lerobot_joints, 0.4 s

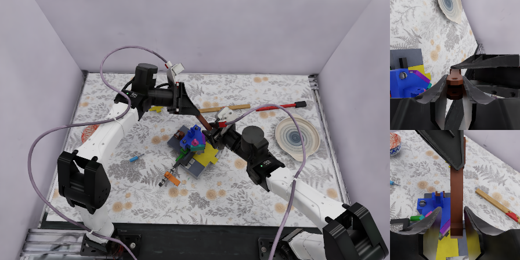R joints 33 85 47 27 -15 -6, 360 -22 215, 66 73 -17, 75 -66 7, 31. L joints -18 112 98 -25 56 -26, 406 21 248, 17 -92 -36, -44 -40 80, 18. Camera -5 10 909, 46 2 -89, 2 -100 0
{"right_j1.pos": 32.9, "right_j2.pos": 84.6, "right_j3.pos": 47.2, "right_j4.pos": 27.2, "right_j5.pos": -15.0, "right_j6.pos": -6.3, "right_grip.pos": 33, "left_j1.pos": -17.8, "left_j2.pos": 112.1, "left_j3.pos": 98.1, "left_j4.pos": -25.3, "left_j5.pos": 55.9, "left_j6.pos": -26.1, "left_grip.pos": 19}

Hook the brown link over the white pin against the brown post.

{"right_j1.pos": 30.4, "right_j2.pos": 77.4, "right_j3.pos": 42.5, "right_j4.pos": 24.4, "right_j5.pos": -17.1, "right_j6.pos": -5.9, "right_grip.pos": 33, "left_j1.pos": -17.8, "left_j2.pos": 112.1, "left_j3.pos": 98.1, "left_j4.pos": -25.3, "left_j5.pos": 55.9, "left_j6.pos": -26.1, "left_grip.pos": 0}
